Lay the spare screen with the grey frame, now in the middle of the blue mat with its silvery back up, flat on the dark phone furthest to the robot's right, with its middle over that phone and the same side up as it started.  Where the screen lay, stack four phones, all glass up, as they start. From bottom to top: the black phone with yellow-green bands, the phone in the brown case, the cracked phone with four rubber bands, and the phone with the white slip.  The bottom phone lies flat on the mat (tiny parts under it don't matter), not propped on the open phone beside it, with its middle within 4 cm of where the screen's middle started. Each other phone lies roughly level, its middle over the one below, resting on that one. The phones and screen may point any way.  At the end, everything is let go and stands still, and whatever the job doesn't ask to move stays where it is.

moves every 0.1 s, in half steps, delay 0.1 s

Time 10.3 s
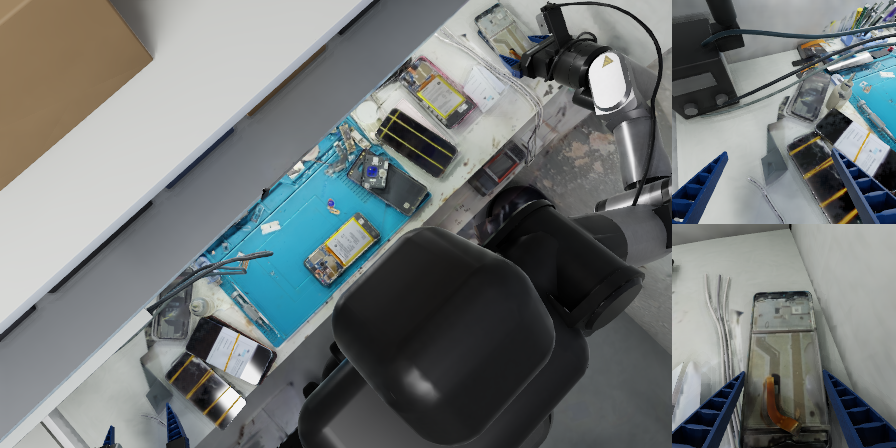C581 R597754388461570559583499556076e619688282 L410725195471560575593499538101e492698134

R499510499
R500510500
R499510501
R497508500
R499510499
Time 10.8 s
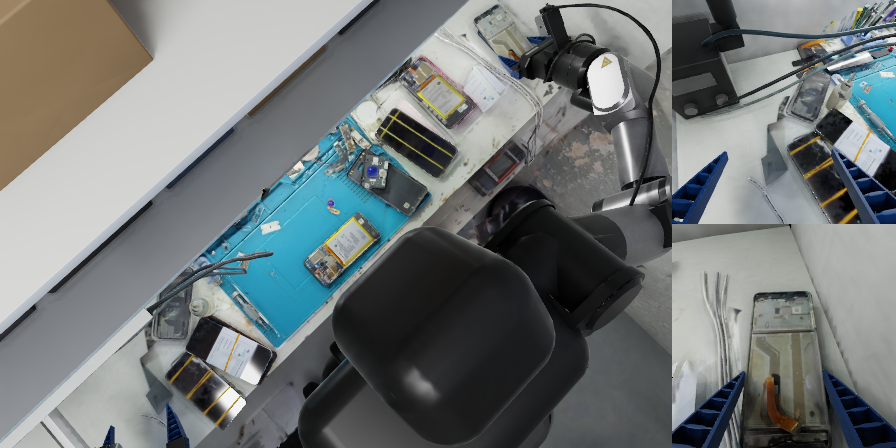C581 R597756388461570560583499556076e619689283 L410725195471560575593499538101e492698134

R500500500
hold
hold
hold
hold
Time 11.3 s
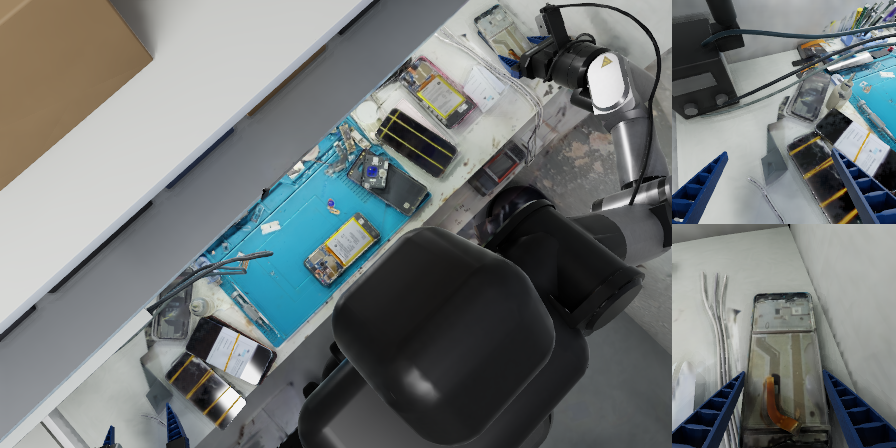C581 R597756388461570560583499556076e619689283 L410725195471560575593499538101e492698134

R499500501501500499514
R499500501501500499511
R500502500501500501508
hold
hold
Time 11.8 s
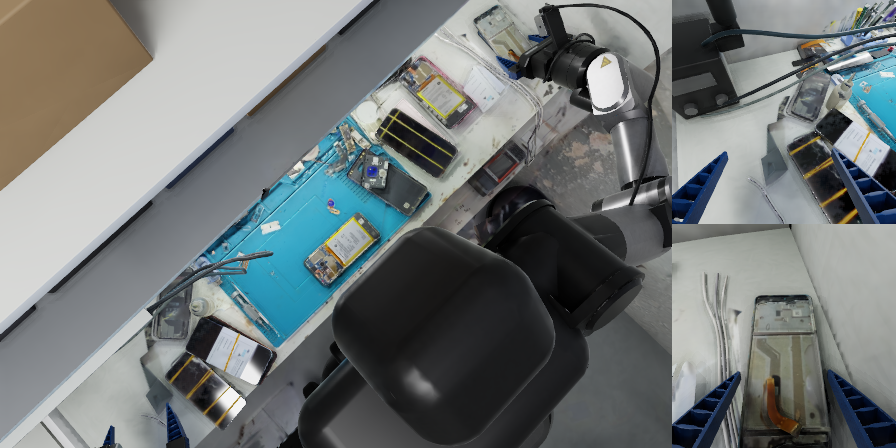C581 R597756388461570560583499556086e619689283 L410725195471560575593499538101e492698134

hold
R499486501
R499476501
R487462485501496499509
R476454470501494499509
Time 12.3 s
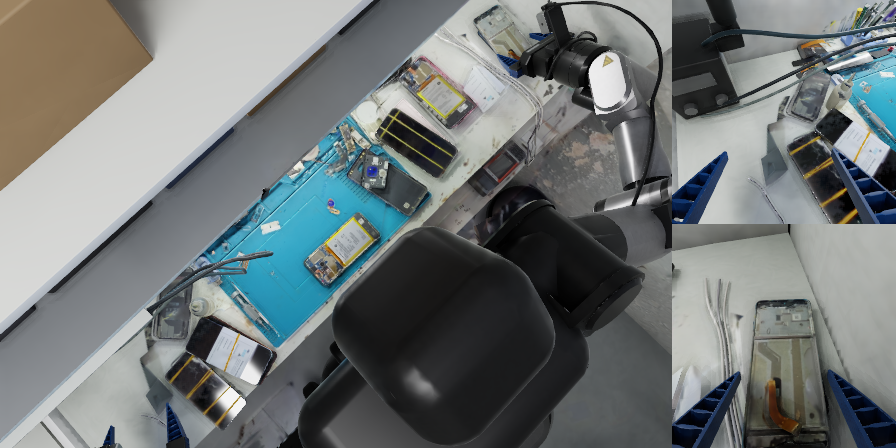C581 R595752387460569560583499556090e621687281 L410725195471560575593499538101e492698134

R465444456501490499505
R460436449501490499500
R457432446501488499500
R458434445501488499500
R464442453501492499500
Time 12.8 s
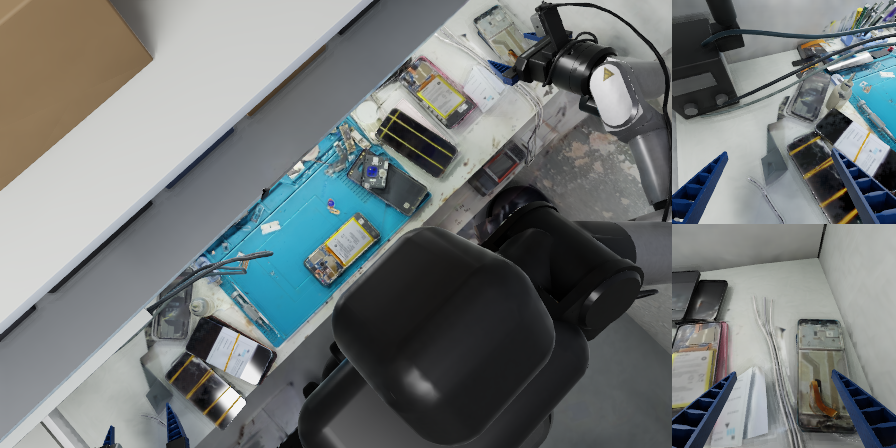C581 R584735376455569557578499563095e627680272 L410725195471560575593499538101e492698134

R470450459501492499500
R484472477
R497492492
hold
hold
